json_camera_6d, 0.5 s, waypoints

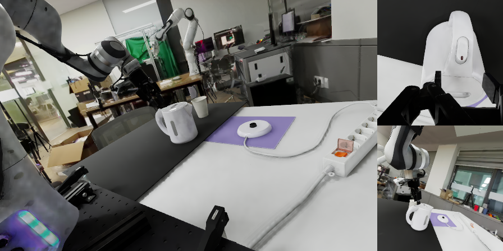R -137 -104 894, 63 77 10, 37 -41 83, 58. Camera 379, -28 -89 -35
{"arm": {"position": [-0.137, -0.104, 0.894], "rotation": [-0.682, 0.486, 0.546, 0.371, -0.413, 0.831], "gripper": 0.058}}

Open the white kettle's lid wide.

{"arm": {"position": [-0.098, -0.114, 0.871], "rotation": [-0.811, 0.577, -0.098, -0.227, -0.155, 0.961], "gripper": 0.058}}
